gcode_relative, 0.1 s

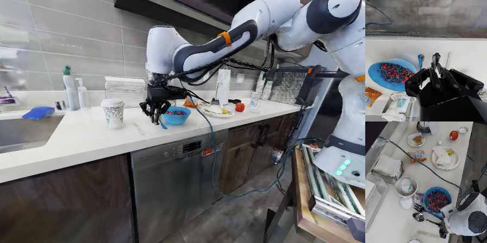R 673 394 53, 23 -11 -97, 34 94 -2, 17. Camera 249 741 259, 57 -74 -36, -77 -63 8

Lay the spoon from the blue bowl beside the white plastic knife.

G91 G1 X0.8 Y-0.3 Z-4.6 A0.0 B0.0 C0.0 S0.0
